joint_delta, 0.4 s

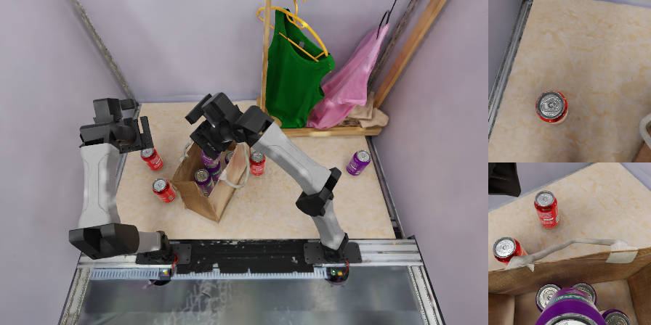R joints 55 119 144 -70 -2 -2, 274 99 296, 36 60 -71, 85 -53 -1, 63. L joints 9 78 91 -66 0 -2, 297 354 264, 59 11 -80, 20 -98 2, 74. Camera -159 -17 942, 50 3 -86, 0 -100 -3

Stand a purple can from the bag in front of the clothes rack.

R426446583458494567484 L239497566412343249501
